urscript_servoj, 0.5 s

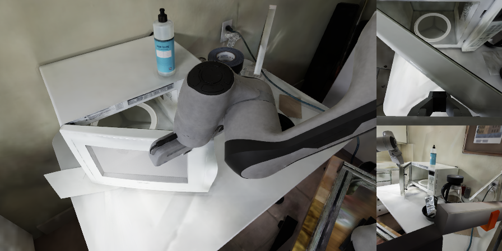R joints 7 8 31 -124 -24 140 103, 480 346 294, 27 -2 -96, -7 -100 0, 0. Camera 195 552 764, 54 -41 -73, -60 -80 0
servoj([0.1191, 0.1428, 0.5463, -2.1564, -0.4112, 2.4456, 1.8053])
rq_move(255)

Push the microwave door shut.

servoj([-0.0023, 0.2752, 0.4421, -1.9929, -0.3731, 2.4475, 1.5172])
